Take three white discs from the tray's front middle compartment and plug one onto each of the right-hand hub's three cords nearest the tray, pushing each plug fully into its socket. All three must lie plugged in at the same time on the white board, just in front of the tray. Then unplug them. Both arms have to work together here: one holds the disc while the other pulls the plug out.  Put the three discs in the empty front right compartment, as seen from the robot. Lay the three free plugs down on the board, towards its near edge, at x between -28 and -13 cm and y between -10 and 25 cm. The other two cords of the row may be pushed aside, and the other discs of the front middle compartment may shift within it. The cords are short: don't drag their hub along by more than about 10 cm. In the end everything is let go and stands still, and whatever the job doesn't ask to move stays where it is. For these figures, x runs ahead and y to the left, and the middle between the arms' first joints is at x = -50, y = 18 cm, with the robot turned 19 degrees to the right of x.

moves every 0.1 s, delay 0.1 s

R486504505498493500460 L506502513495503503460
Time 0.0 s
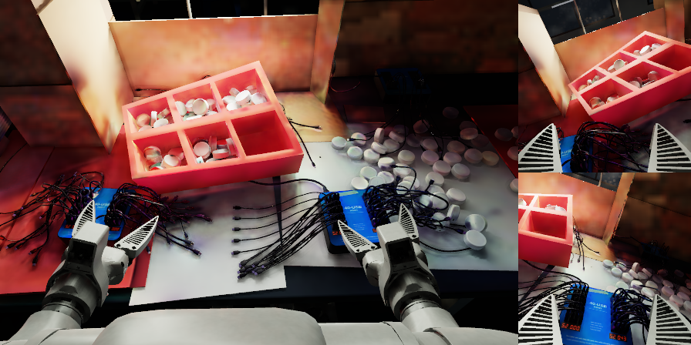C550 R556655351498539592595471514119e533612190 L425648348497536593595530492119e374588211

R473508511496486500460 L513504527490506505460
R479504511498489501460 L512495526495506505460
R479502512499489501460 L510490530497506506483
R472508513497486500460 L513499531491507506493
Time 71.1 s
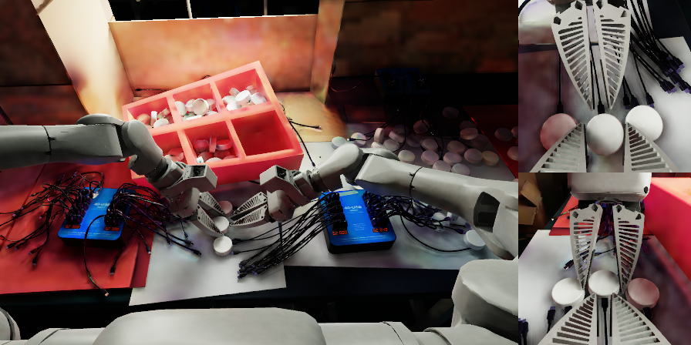C550 R478694371419558493491500600015e592616308 L468696371546589500496502400048e387568321

R502496502 L500505501
R500497501 L500503501501500500514
R500497501 L500502501501500500507
R500498502
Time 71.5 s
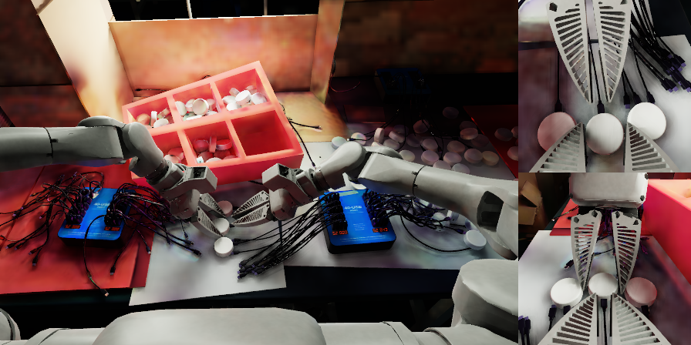C550 R479693371419558493491500600015e593615308 L468697371546589500496502400053e387569321

R500498502
R500498501
hold
hold
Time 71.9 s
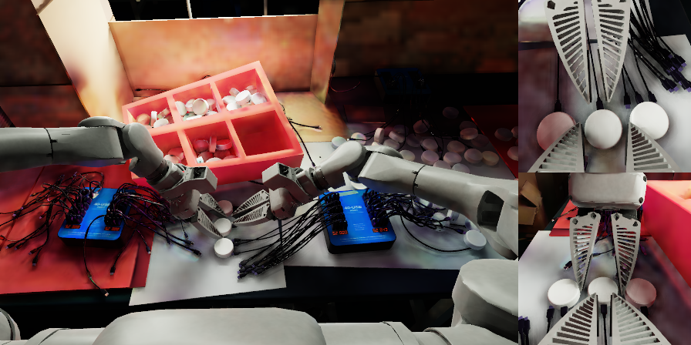C550 R479692372419558493491500600015e593615308 L468697371546589501496502400055e387569321

hold
L498487500
L495474499
L495476496499494502512
L498483493498488504512
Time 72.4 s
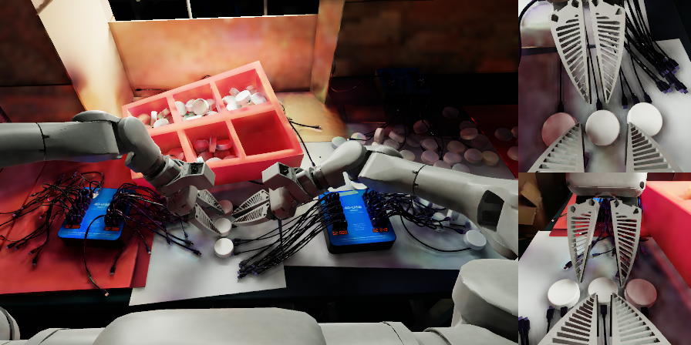C550 R479692372419558493491500600015e593615308 L467692370545589501497503400057e385566319

L500491491498484506508
L501495490498483506500
L500499487498483507495e498505499
L500501486498482507494e500510501
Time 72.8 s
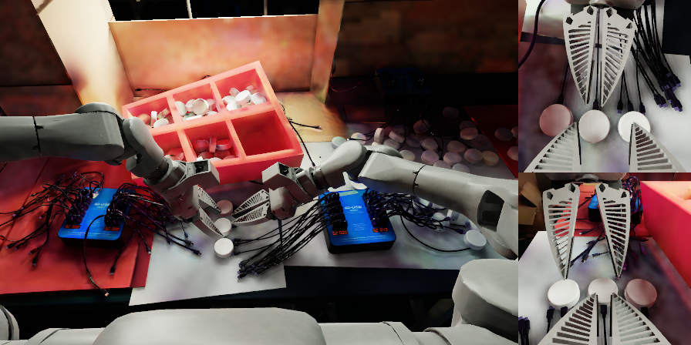C550 R479692372419558493491500600015e593615308 L468687367538592509520501402065e384563318

L499508479496482507500
L499508481496483507500
R505501490500496500506 L500506486497486506500
R508502482500493500506 L501506489498490505500
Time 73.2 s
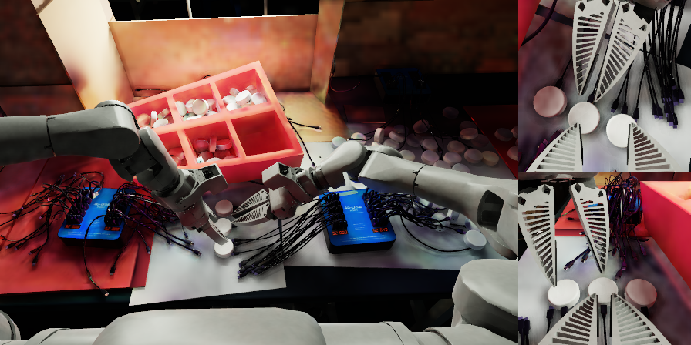C550 R479692371419558492490500600016e593615308 L469689361527595514545500411060e385567319

R509505483500493499500 L501504493499492504500
R508506486500494499500 L501502495499493503500
R505504492501496500500 L501501498499496501500
R503505493501497500500 L502501497499496501500
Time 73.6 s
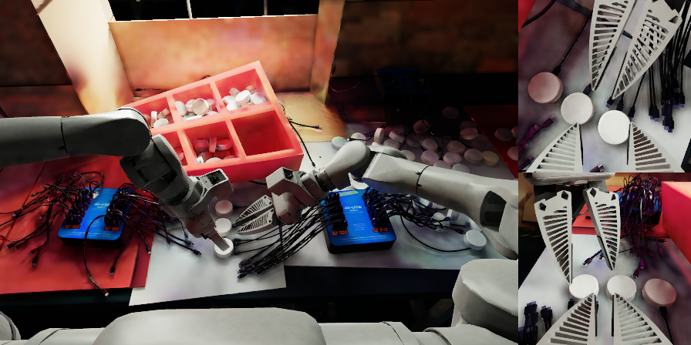C550 R481692365420557485482500598020e594615308 L469690358520597515555501416060e388568322

R503507491500497499500 L501502495499494502500e507495505
R503507491500497499500 L501502496499494502500e507495505
R501507492500497499500 L502498501500496501500
R501507492 L502499499500496501500
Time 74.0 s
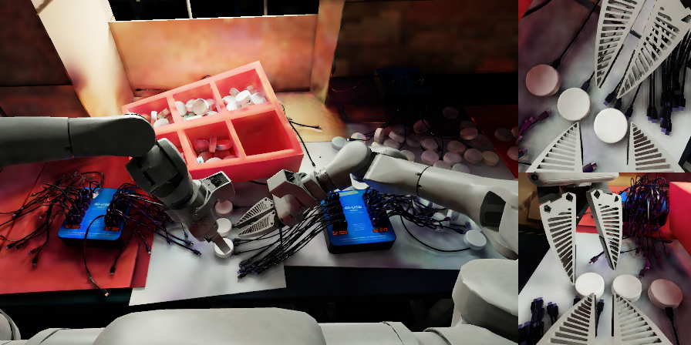C550 R482693363420558482478500598020e594615308 L469691356517597515561502420060e390567323

R501506492500497500500 L501501497499496501500
R502506492500497500500e497506498 L502501497499496501500
R502507492 L501501497499496501500
R501507494
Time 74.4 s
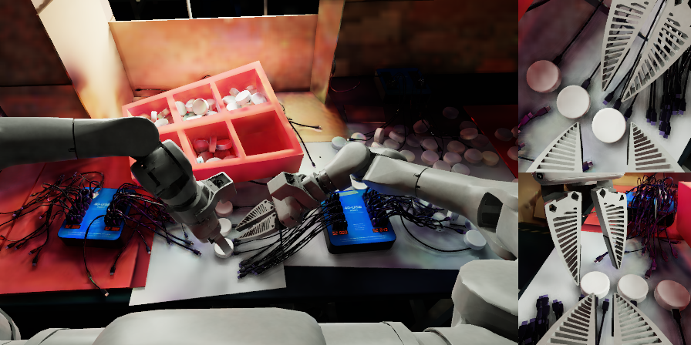C550 R482693361421557480475499597020e593616308 L469691355514598515565502424060e391568324

R501506496
R501505497
R501504498
R501504498
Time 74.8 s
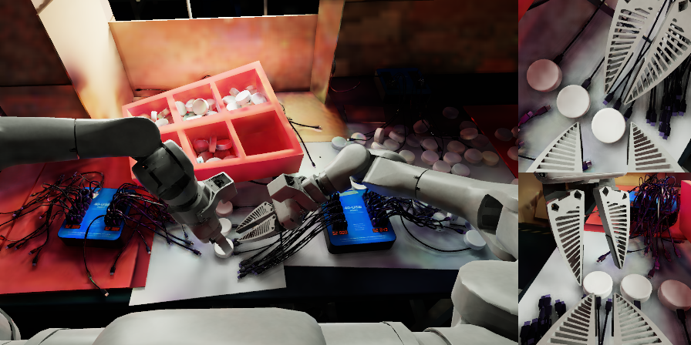C550 R482694360421557480475500597020e593616307 L470691355514598515566502425060e391568324

R501505498
R501504499
R501502500
hold
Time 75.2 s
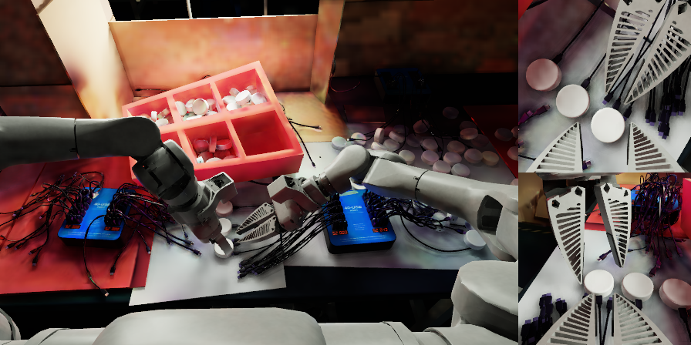C550 R483694360421558480475500597020e593617307 L470691355514598515566502425060e391568324

hold
R501502498500498500500 L503506499500502500500
R501503497500497500500 L505513498500504500500
R500501496 L504513498
R500500497 L502511497
R500500498 L501509499
